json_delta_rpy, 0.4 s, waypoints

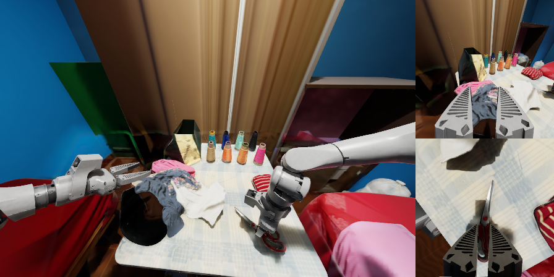R 247 -206 34, -1 0 -100, 78 -62 -1, 31. L 403 313 259, 73 -50 -46, -57 -82 0, 76. Base. Camera 45 26 658, 83 -1 -56, -2 -100 0

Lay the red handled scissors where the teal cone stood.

{"right": {"position": {"x": 1.7, "y": -0.4, "z": 13.7}, "rotation": {"roll": 0.2, "pitch": -0.7, "yaw": 0.5}, "grip": 0.24}, "left": {"position": {"x": 0.4, "y": 1.0, "z": -0.8}, "rotation": {"roll": 0.0, "pitch": 0.1, "yaw": 0.4}}}
